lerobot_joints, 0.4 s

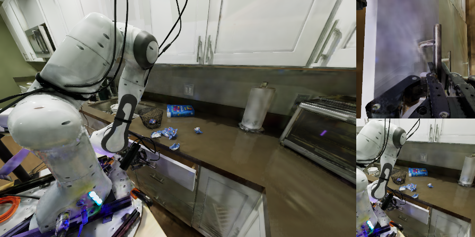R joints 2 41 26 -163 -134 110 64, 270 67 -121, 62 -28 -73, -79 -22 -57, 12. Camera 50 -421 448, 63 63 -45, 71 -70 1
{"j1.pos": 1.6, "j2.pos": 41.4, "j3.pos": 25.9, "j4.pos": -162.7, "j5.pos": -134.0, "j6.pos": 109.9, "j7.pos": 63.9, "grip.pos": 14}

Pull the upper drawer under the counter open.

{"j1.pos": 2.4, "j2.pos": 41.6, "j3.pos": 25.8, "j4.pos": -163.5, "j5.pos": -133.7, "j6.pos": 109.4, "j7.pos": 65.1, "grip.pos": 0}
